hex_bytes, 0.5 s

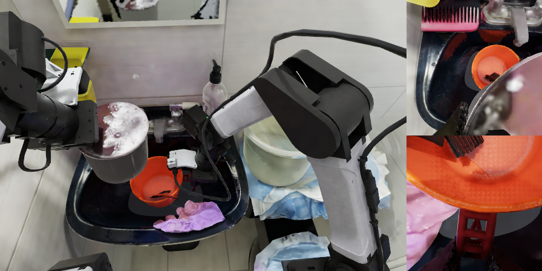R -17 636 332, -30 95 -9, -8 7 99, 22. L -209 355 279, 2 88 48, 99 -7 10, 12. Camera 667, 1 79 62, 100 -1 0

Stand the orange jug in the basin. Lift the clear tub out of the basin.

7F18078388157F8803FFF7E47FE7FF8017F97FCFFF
